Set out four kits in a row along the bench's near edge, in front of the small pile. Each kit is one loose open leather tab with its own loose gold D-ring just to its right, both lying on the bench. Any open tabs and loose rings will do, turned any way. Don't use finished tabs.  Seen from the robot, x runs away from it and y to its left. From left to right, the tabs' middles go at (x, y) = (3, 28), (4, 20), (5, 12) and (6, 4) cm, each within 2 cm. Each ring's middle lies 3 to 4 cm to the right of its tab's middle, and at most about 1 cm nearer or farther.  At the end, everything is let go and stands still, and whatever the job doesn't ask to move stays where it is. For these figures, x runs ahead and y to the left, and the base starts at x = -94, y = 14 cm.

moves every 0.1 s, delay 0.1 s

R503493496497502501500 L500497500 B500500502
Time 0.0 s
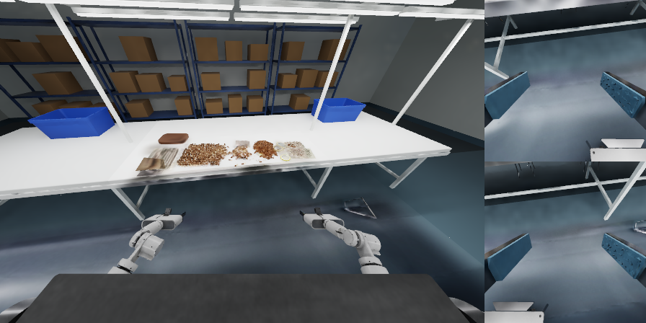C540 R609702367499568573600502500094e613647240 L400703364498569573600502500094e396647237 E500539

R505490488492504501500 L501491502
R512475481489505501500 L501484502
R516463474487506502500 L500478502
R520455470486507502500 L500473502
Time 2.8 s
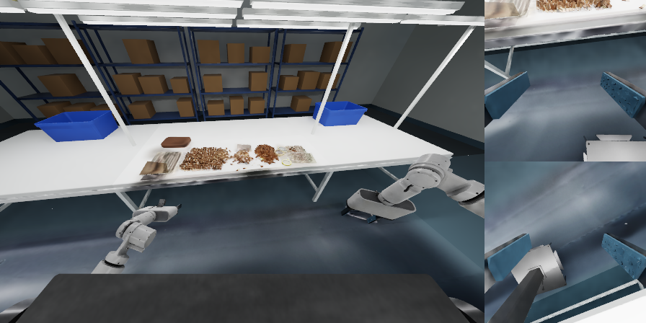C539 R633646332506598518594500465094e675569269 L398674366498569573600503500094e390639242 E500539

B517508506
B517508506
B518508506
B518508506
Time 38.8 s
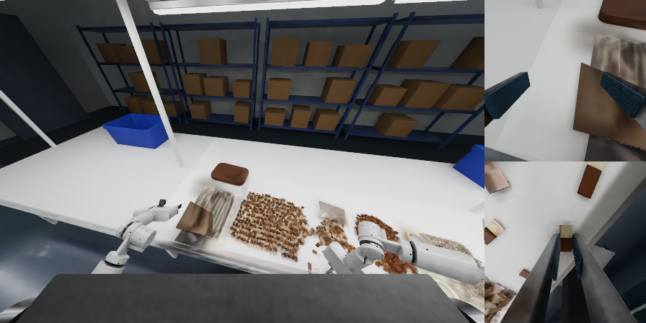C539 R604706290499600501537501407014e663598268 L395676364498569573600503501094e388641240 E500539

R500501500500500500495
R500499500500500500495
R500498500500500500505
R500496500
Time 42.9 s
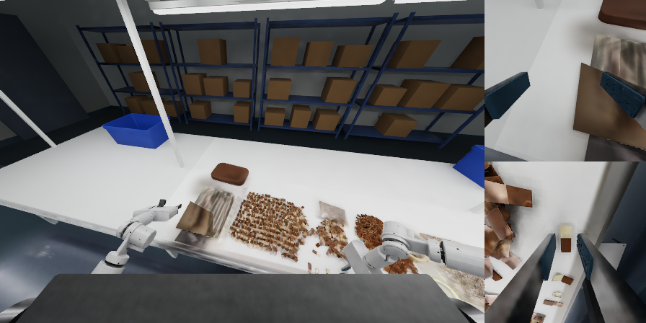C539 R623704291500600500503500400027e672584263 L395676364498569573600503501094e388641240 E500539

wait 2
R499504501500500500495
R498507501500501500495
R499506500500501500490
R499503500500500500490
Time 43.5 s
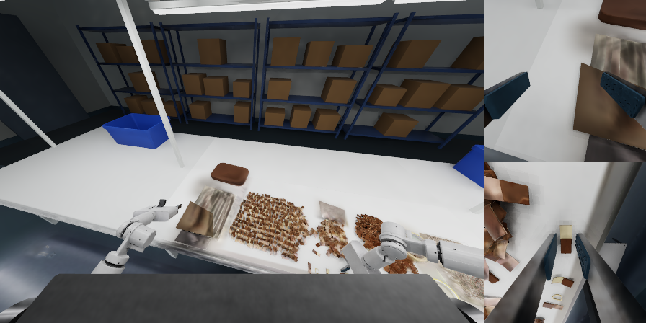C539 R622706291500600500503500400021e671585264 L395676364498569573600503501094e388641240 E500539

R500501500500500500491
R500501500500500500492
R500501500500500500493
R500500500500500500494
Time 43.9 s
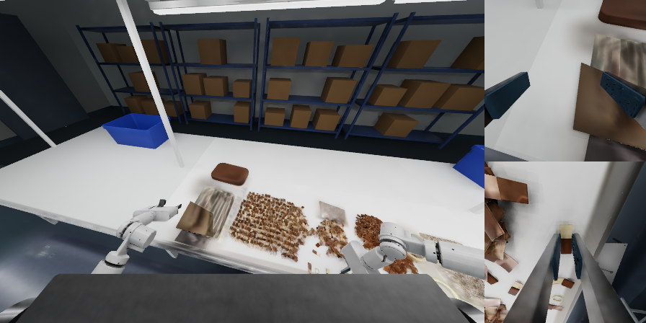C539 R622706291500600500503500400013e671586264 L395676364498569573600503501094e388641240 E500539

R500499500500500500495
R500499500500500500495
R500497500500500500505
R500496500
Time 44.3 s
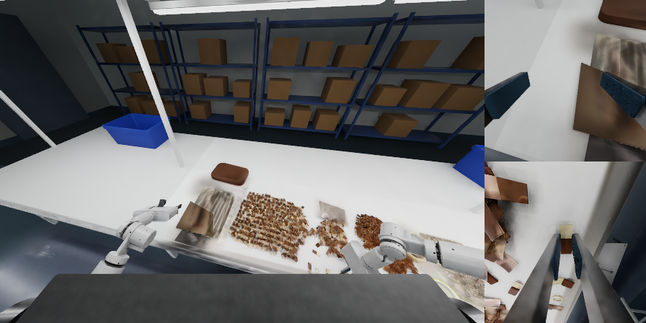C539 R622706291500600500503500400013e671585264 L395676364498569573600503501094e388641240 E500539

R500495500500496500500e501493505
R500493500500492500500e501491506
R500492500500480500500
R500491499500469500500
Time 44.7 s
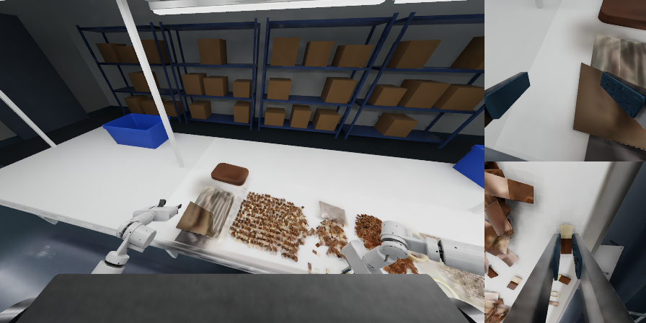C539 R622704291500600500514500401013e672583265 L395676364498569573600503501094e388641240 E500539

R500493496500463500500
R501496493500459500500
R501501494500458500500
R501505496500458500500
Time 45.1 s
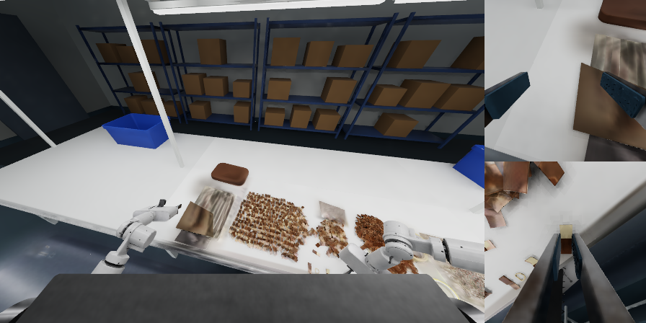C539 R622701288500600500566500425013e672580266 L395676364498569573600503501094e388641240 E500539

R501506498500465500500
R500505499500471500500
R500505500500484500500
R499504500500496500500
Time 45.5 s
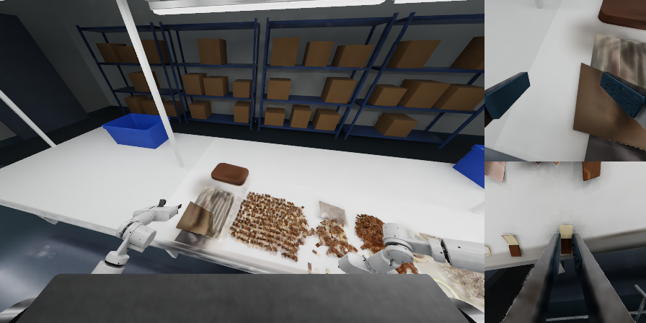C539 R623704287500600500594500465013e672579268 L395676364498569573600503501094e388641240 E500539

R499503500
R500503500
R500503500
R500502500
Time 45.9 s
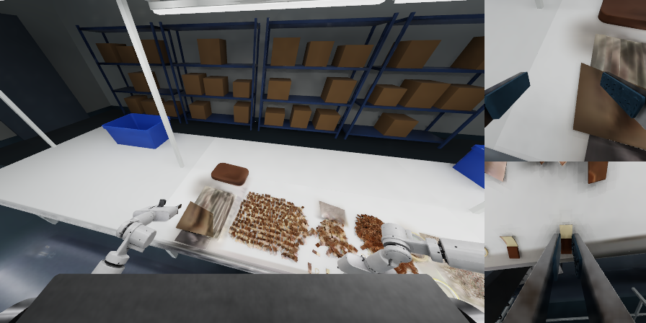C539 R623705288500600500594500467013e671579269 L395676364498569573600503501094e388641240 E500539

R500502500
hold
R500501500
R500501500
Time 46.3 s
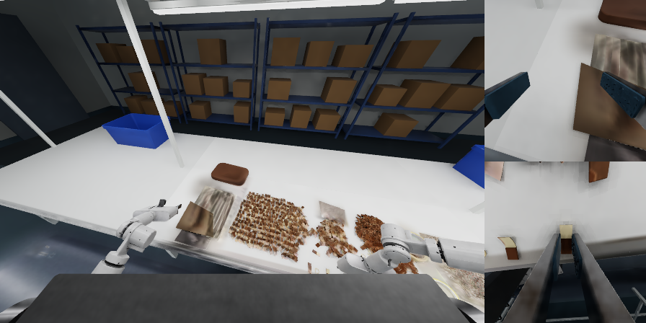C539 R623705288500600500594500467013e671580269 L395676364498569573600503501094e388641240 E500539

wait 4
R500500500500500500517
R500500500500500500517
R501491500500502500510
R501482500500504500500
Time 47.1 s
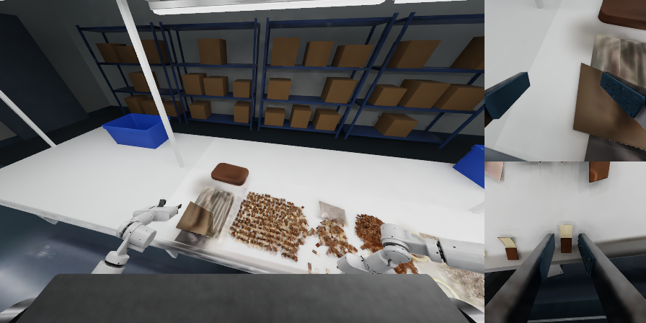C539 R622705288500600500594500467030e672579268 L395676364498569573600503501094e388641240 E500539

R522479500500513500500
R541479499500521500500
R557488499500526499500
R564497499500529500500
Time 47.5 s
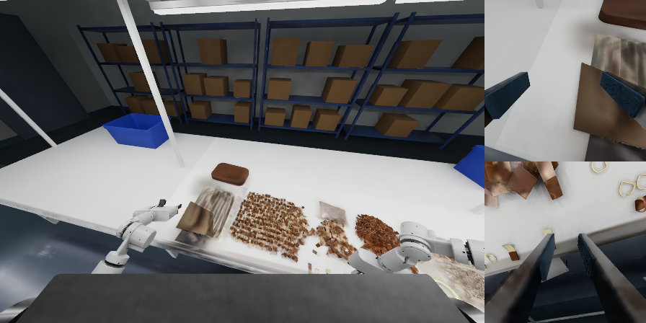C539 R634697287500600500585500447030e676571260 L395676364498569573600503501094e388641240 E500539

R566500498500530500500
R566500497500531500500
R559507498500528500500
R553513498500525500500
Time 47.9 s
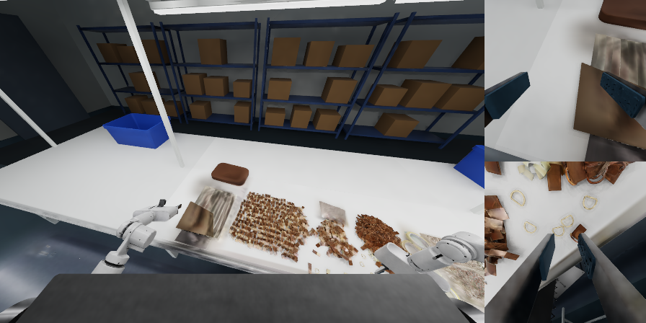C539 R661697287500600500554500416030e680564250 L395676364498569573600503501094e388641240 E500539

R528518499500515500500
R507521499500508500500
R498513499
R499504499
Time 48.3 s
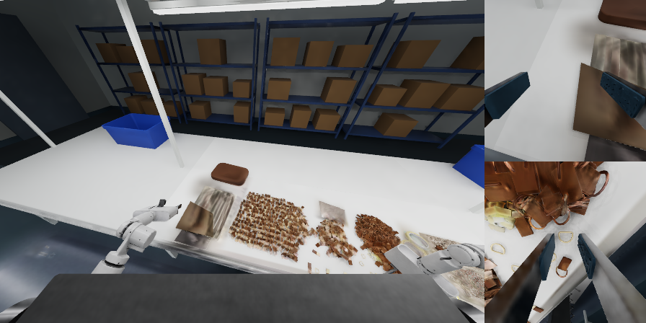C539 R672704287500600500537500407030e680566250 L395676364498569573600503501094e388641240 E500539

hold
hold
R501503501500501500495
R501506502500502500495
R500506501500501500490
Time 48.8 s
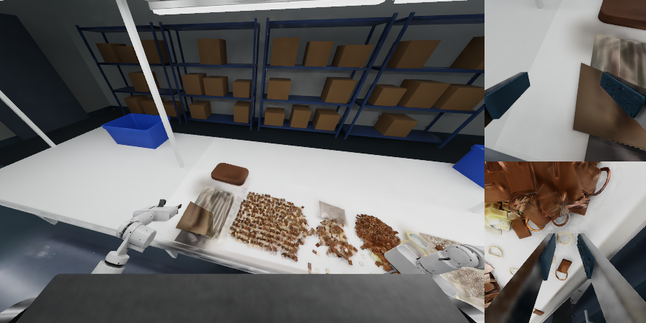C539 R672705287500600500535500406027e679567251 L395676364498569573600503501094e388641240 E500539

R499504500500500500490
R500501500500500500490
R500500501500500500490
R500500500500500500491
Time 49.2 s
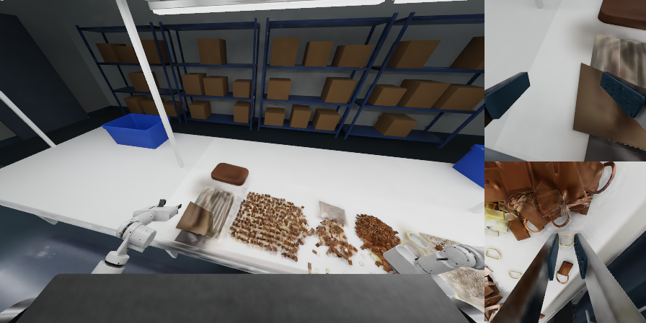C539 R672706287500600500535500406020e679568251 L395676364498569573600503501094e388641240 E500539

R500499500500500500495
R501491500500499500495
R500483500500497500495
R485477501500491500505
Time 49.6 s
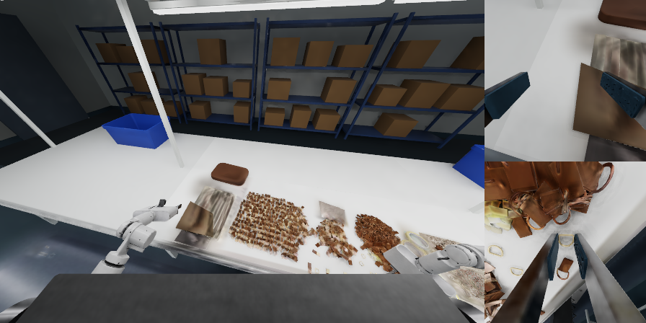C539 R671703287500600500536500407020e680566250 L395676364498569573600503501094e388641240 E500539

R468475501500485500500
R453485502500481500500
R443496503500479500500
R437500503501476500500
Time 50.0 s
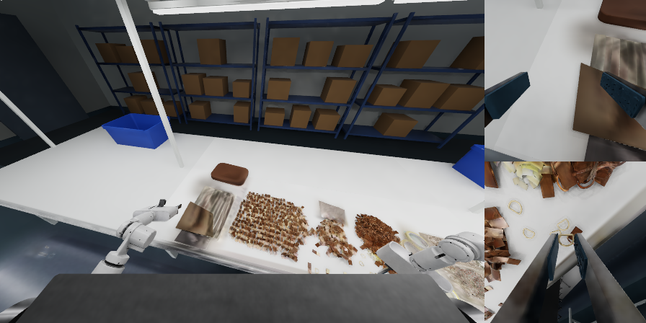C539 R656696288500600500556500417020e680564250 L395676364498569573600503501094e388641240 E500539

R437500503501475500500
R438500502500475500500
R437500502500476500500
R441507502500478500500e479535533
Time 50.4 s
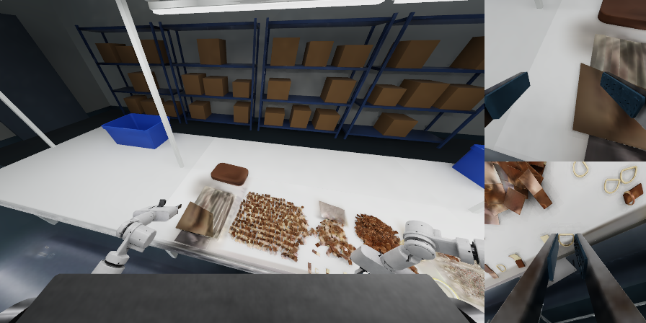C539 R630696288500600500581500442020e675572262 L395676364498569573600503501094e388641240 E500539

R445514502500479500500e475538532
R467519500500485500500
R486521500500489500500
R498515500500495500500
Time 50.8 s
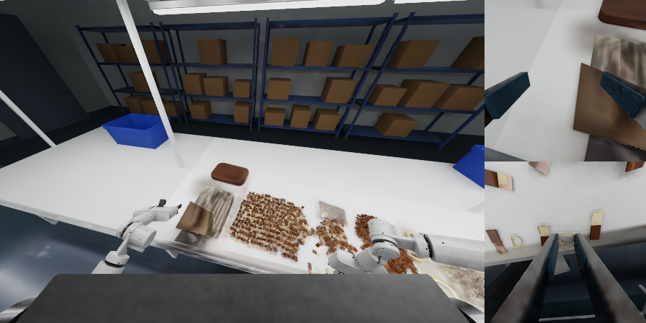C539 R612703289500600500594500466020e667584273 L395676364498569573600503501094e388641240 E500539

R498509500
R500504499
hold
hold
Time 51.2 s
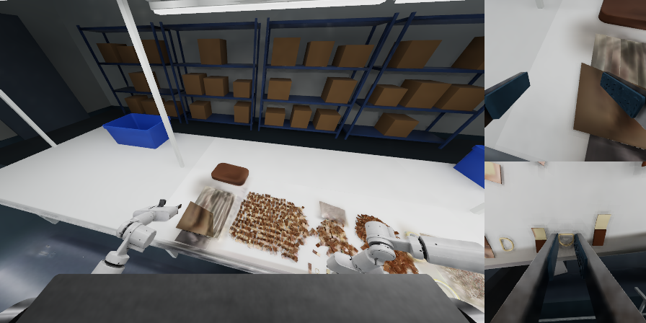C539 R612705289500600500594500467020e666586273 L395676364498569573600503501094e388641240 E500539

hold
R500500500500500500514
R500500500500500500510
R501490501500498500500
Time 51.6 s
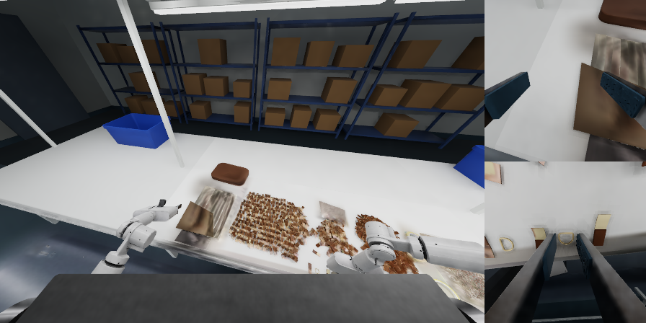C539 R612705289500600500594500467028e667585273 L395676364498569573600503501094e388641240 E500539

R502480501500497500500
R525480509500491500500
R546484516500485500500
R560491520500484499500
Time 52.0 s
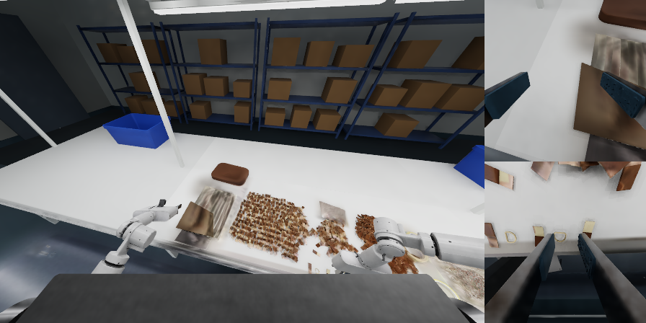C539 R618698291499600500598501479030e670579270 L395676364498569573600503501094e388641240 E500539

R564497522500483500500
R561506521501485500500
R556512519501486500500
R532517510500491500500
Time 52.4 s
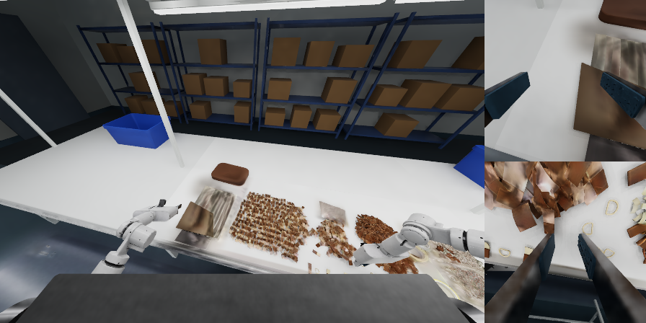C539 R644699300500600501600500506030e676570263 L395676364498569573600503501094e388641240 E500539

R510521503500497500500
R500514500
R500504500
hold
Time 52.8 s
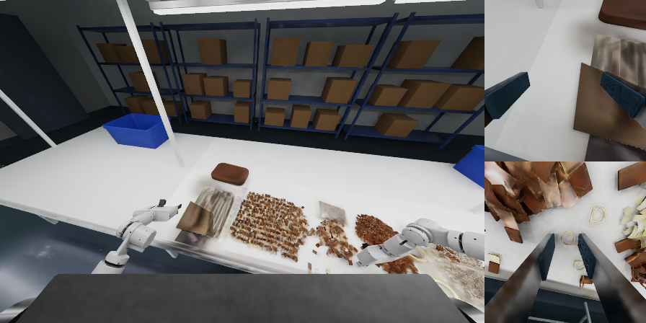C539 R650705301500600500599500512030e675573264 L395676364498569573600503501094e388641240 E500539

hold
R501503500500504500495
R502506501500507500495
R501505500500505500490
R500503500500501500490
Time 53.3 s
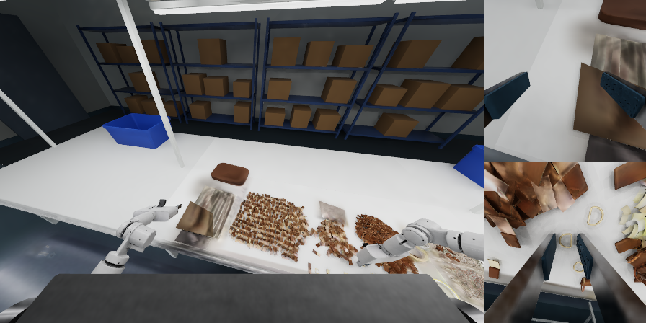C539 R650706302500600501600500507024e675573264 L395676364498569573600503501094e388641240 E500539

R500502500500500500490
R500501500500500500491
R500500500500500500492
R501500501500500500492
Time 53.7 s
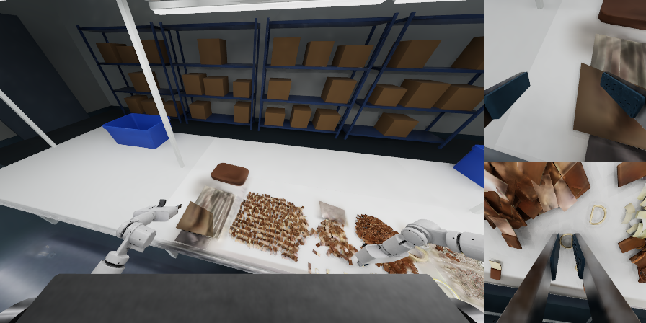C539 R650706302500600501600500506016e675574264 L395676364498569573600503501094e388641240 E500539

R499491499500501500495
R498484498500502500505
R484485485500510500500
R469489473500517500500
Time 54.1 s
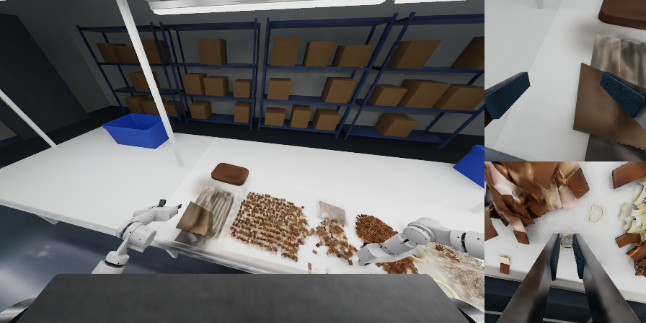C539 R648702301500600501600500501016e675572263 L395676364498569573600503501094e388641240 E500539

R463497466500518500500
R461503465500519500500
R473509475500513500500
R486513488500508500500
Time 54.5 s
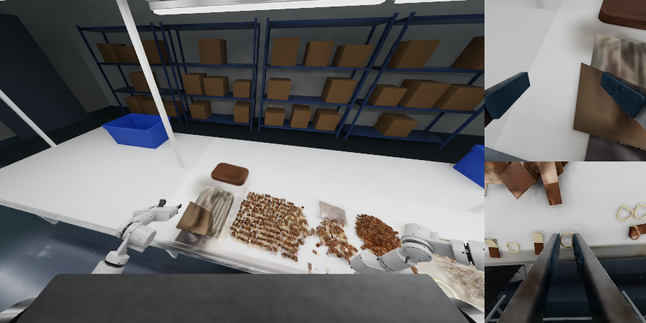C539 R633701287500600501596501473016e676572262 L395676364498569573600503501094e388641240 E500539

R495511495500505500500
R499508498
R500504500
hold
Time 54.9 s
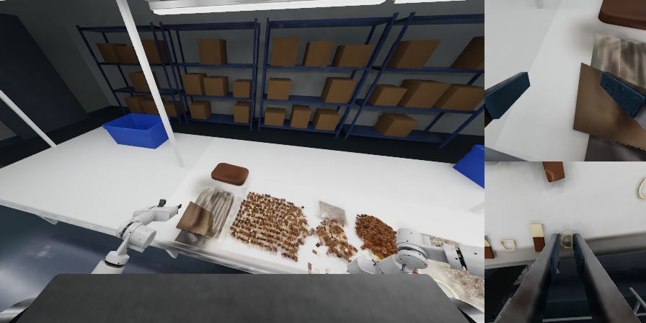C539 R631705285500600500594500467016e675576263 L395676364498569573600503501094e388641240 E500539

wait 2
R498500501
R496500501
R497501501
hold
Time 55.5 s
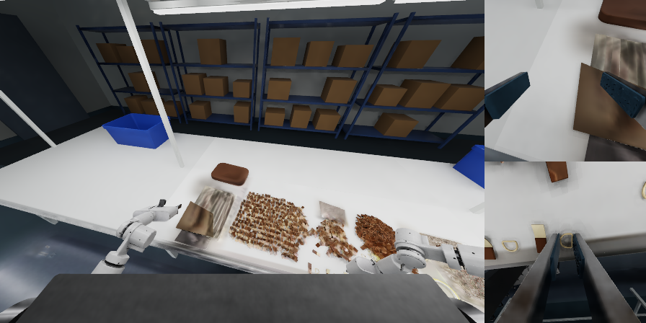C539 R631705285500600501594500467016e674576263 L395676364498569573600503501094e388641240 E500539

hold
hold
R500499500500500500514
R500499500500500500511
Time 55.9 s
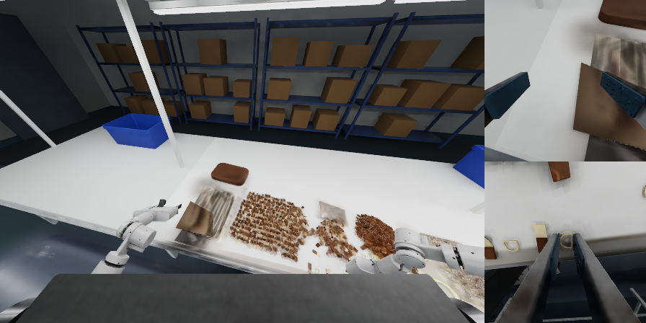C539 R630705285500600501594500467019e674576263 L395676364498569573600503501094e388641240 E500539

R500493501500498500500
R499486501500495500500
R487484512500482500500
R476485523500470500500
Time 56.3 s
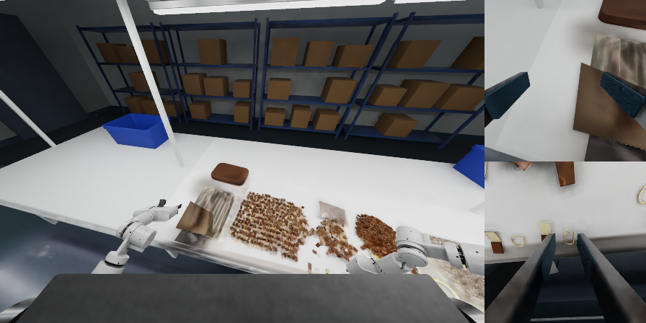C539 R629701286501600500598499480027e673576266 L396676364498569573600503501094e388641240 E500539

R464492532500461500500
R459498537500456500500
R456499538500455500500
R456499538500455500500
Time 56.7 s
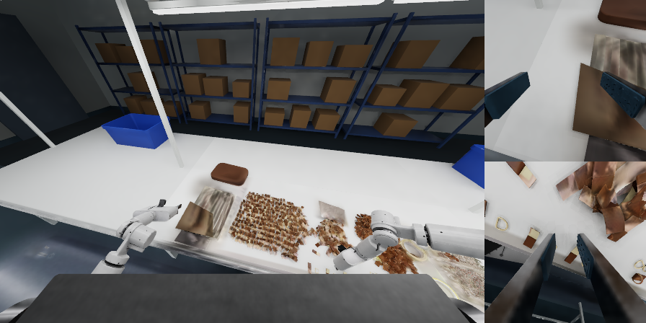C539 R612699301500600500590500543027e664579280 L395676364498569573600503501094e388641240 E500539

R461505534500459500500
R466510529500465500500
R480513516500479500500
R493515505500492501500e492514501
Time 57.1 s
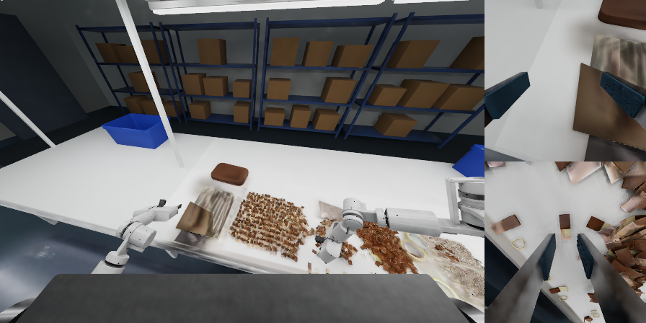C539 R599701312500600501561499579027e654583292 L395676364498569573600503501094e388641240 E500539

R499509501e499509496
R500503499
hold
hold
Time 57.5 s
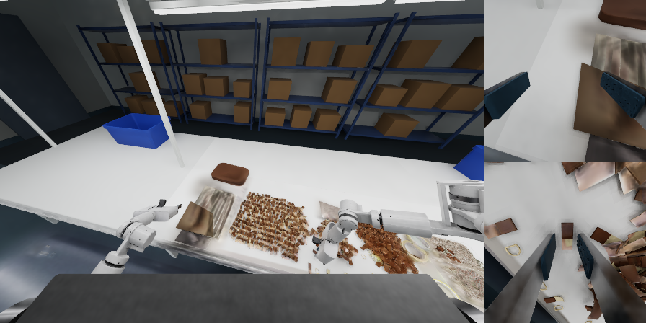C539 R599705312500600500557500582027e652586292 L395676364498569573600503501094e388641240 E500539

R500502501500500500495
R499505502500501500495
R499505502500501500490
R499503501500500500490
R500501500500500500490
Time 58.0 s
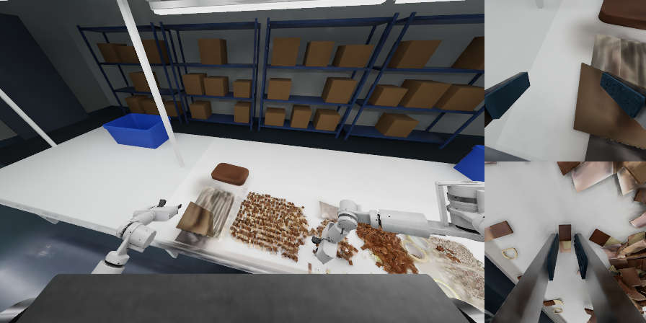C539 R599706313500600500558500582018e651586292 L395676364498569573600503501094e388641240 E500539

R500500500500500500492
R500500500500500500493
R500500500500500500495
R501491500500503500495
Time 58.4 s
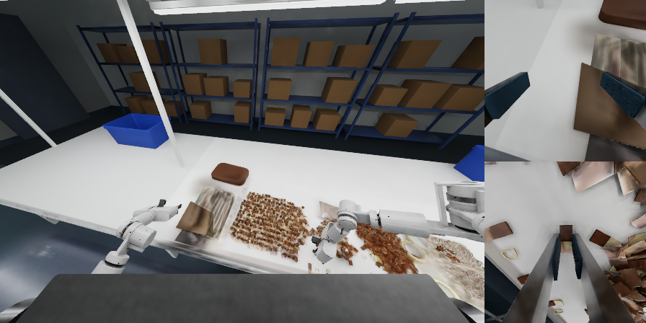C539 R599706313500600500558500582014e652586292 L395676364498569573600503501094e388641240 E500539

R501482499500505500505
R519479488500516500500
R535480477500527500500
R549489469500535499500
